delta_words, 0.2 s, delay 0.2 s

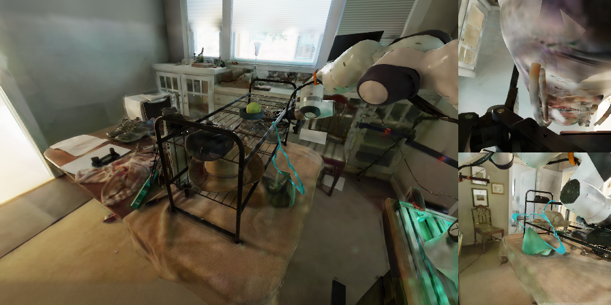R 258 375 1046, -71 36 60, -57 20 -80, 89. Camera 591, 1 52 85, 100 -2 0

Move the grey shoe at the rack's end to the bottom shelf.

R right 1 up 1 near 3 close 1
